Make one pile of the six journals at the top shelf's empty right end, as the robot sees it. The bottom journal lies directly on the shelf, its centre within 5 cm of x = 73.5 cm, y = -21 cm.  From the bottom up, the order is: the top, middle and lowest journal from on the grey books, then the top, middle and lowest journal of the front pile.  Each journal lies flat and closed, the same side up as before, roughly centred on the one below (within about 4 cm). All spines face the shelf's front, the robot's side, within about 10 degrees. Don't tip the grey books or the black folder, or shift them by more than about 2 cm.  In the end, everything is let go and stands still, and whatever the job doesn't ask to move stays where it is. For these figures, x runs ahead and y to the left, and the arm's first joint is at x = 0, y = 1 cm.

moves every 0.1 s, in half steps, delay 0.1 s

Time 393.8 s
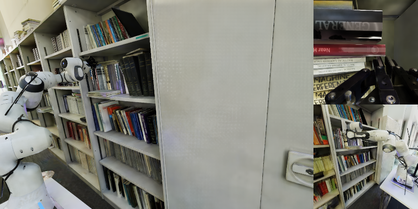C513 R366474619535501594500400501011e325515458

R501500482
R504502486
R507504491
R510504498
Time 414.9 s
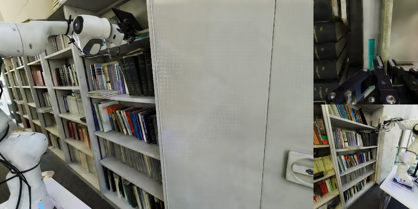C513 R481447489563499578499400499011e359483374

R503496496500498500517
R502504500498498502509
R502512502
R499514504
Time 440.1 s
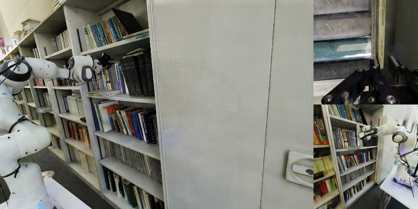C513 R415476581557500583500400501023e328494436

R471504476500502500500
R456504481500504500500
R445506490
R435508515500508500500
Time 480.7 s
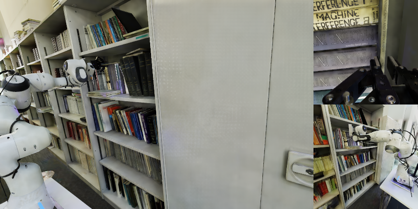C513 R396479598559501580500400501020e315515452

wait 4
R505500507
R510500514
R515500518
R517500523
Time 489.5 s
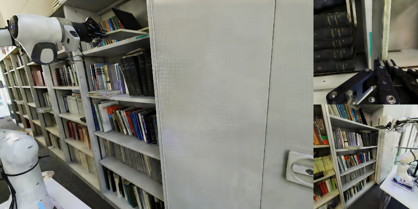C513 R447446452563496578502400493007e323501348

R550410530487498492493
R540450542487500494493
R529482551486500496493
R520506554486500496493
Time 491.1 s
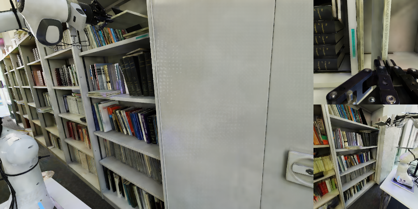C513 R454435456562499578499400499007e329493355

R498504498
R500506498
R500508500
R500508500
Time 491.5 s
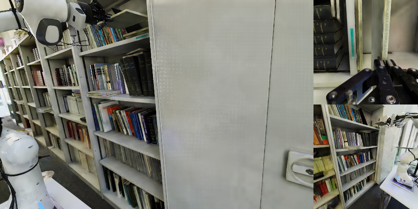C513 R454434456562498578499400499007e329493355

R498506500
hold
hold
hold
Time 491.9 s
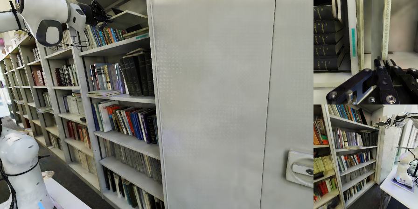C513 R454435456562498578499400499007e329494354

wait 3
R513504518
R527508536
R544512559
R558516575
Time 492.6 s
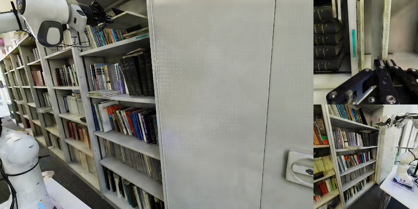C513 R455436458562498579499400499007e331493355

R558512571
R562504574
R566498574498502500493
R559492563
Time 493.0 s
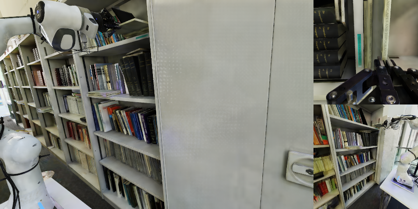C513 R462441469562499579499400500007e339489359

R559492563
R561492566
R561494564
R561494564
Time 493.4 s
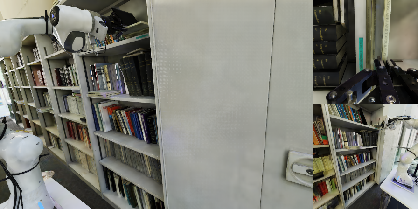C513 R468442478562499579499400500007e346485365

R556494559
R553494554
R546494545
R543494539
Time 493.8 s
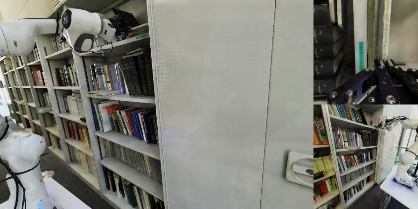C513 R474442485562499579499400500007e352483371

R539494534
R536494532
R534496529
R534496531
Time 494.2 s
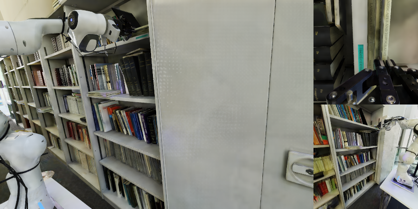C513 R477442489562499579499400500007e356482375

R529496524
R523496520
R518496513
R515496508
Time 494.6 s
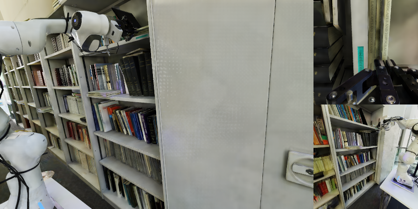C513 R479442491562499578499400500007e358482378

R510496503
R504496499
R501496496500500502522
R499496496500498502522
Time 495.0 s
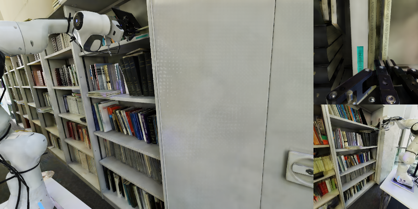C513 R481442492563499578499400500007e358482379

R497496493500498502521
R499504496500498502512
R498510498
R498512500
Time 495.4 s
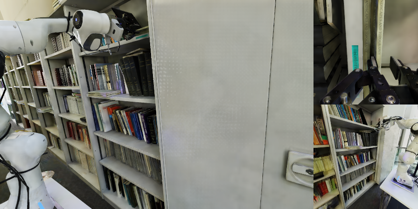C513 R481440492563498578498400499029e358482380

R498512500
R498512500
R498512500
R498512500
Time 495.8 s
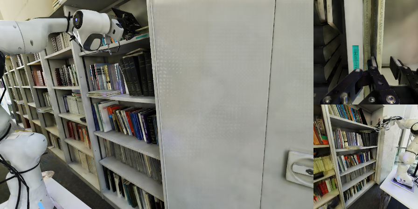C513 R480440492563498578498400499029e358482380

R498510500
R498510500
R483510479
R467510461
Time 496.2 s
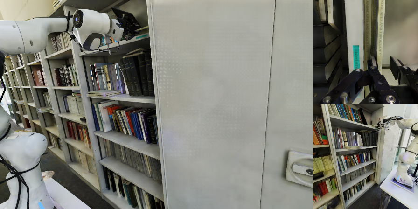C513 R480440491562499578499400499028e357482378

R447510446
R429500435
R405494456500500500500
R392498478498500502500e413514459
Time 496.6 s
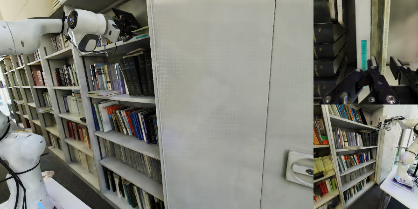C513 R475443485562501578500400501028e351483374

R414498491
R420508508498502502500
R423514517497502504500
R416518524495502503500
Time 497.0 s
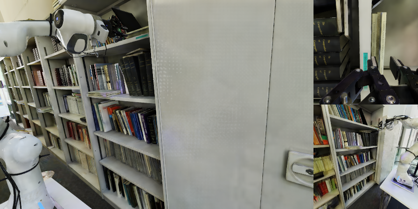C513 R462445486561503579502400503028e342484371

R431508516
R433512518495504503500
R432518520495504503500
R425526527495504505500
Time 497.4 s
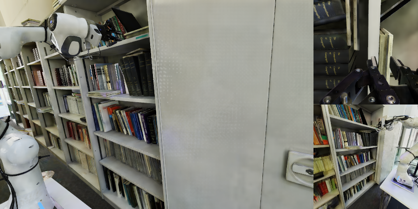C513 R452449491561508579504400507028e335485372

R438518521497504504500
R438522523495504503492
R438524525495506503492
R431528532495506503494
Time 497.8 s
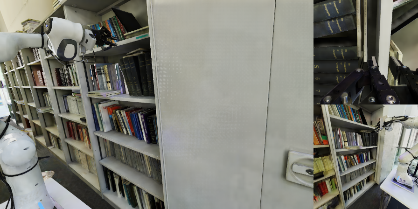C513 R443455497560513579507401510020e328486374

R444518526495506503500
R441520528495504503500
R439522527495504503500
R433526532495506503500
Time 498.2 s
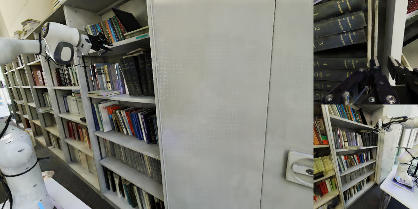C513 R435462503560518578511402515021e322487377

R444516524498506502500
R442518526498506502493
R439520529495506503493
R430524534495504503495
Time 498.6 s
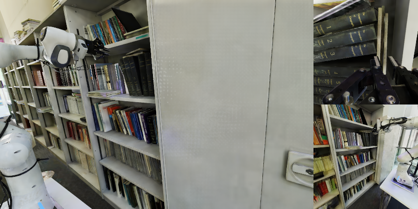C513 R427468509559523577514403518013e317489379

R444514526498506502500
R441516528498506502500e452522521
R441518530496506501500
R432524538495506503500
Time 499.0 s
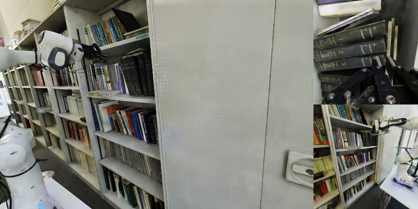C513 R418474515559528576517404522014e311491382

R443512530
R443514530498506502493
R441516532498506502493
R434522539496504501494
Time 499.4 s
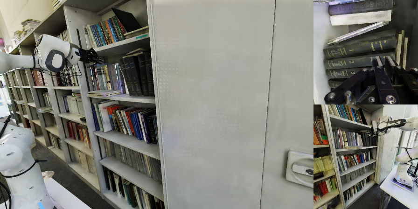C513 R410480520558533575520406526007e307493385

R445512532
R444512534498506500500
R444514538498506502500
R438520547498506502500
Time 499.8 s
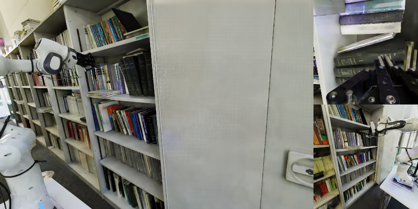C513 R401487526557538573523407530007e303495387

R447508541
R451508547498504500494
R452510553498504502494
R448516563495504503500
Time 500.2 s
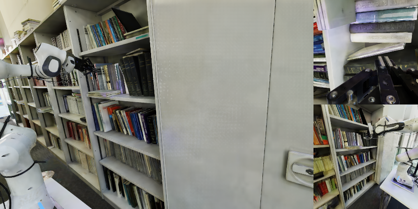C513 R394495532556542571526409534000e300497390

R458504554
R461508561500502502500
R464512567500502502500
R460522579497502504499e502500557
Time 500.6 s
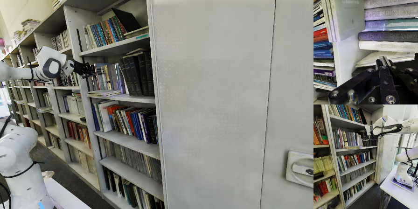C513 R389501538556547568529412537001e298498395

R467510570
R471512575500500502499
R472514579499500504499
R471522589499500506499
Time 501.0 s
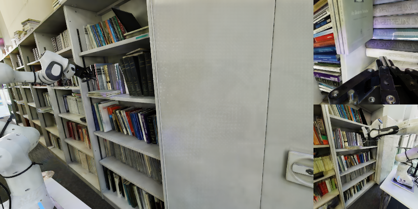C513 R385509546556551566531414541000e298499401

R474510577
R476510579501498504499
R476508577501498504499
R474508577501498504499
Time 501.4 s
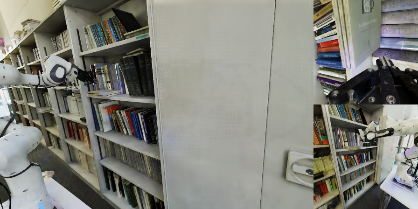C513 R383516554555555564534416543000e299499408

R475504573501498504499
R476494563
R478488555
R477484549504496503499
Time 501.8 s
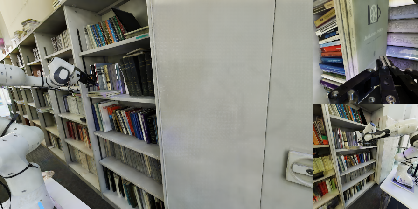C513 R382522560554557562535418545001e301499414

R477484547
R477482543
R479482543
R480482541506498501499
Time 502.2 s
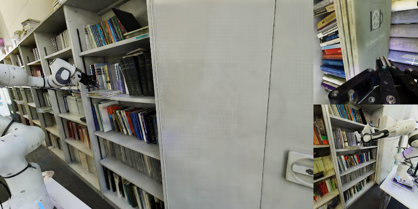C513 R382524563553559562536419546001e302499417

R478482541
R478478537
R479474531
R482470528506498501499
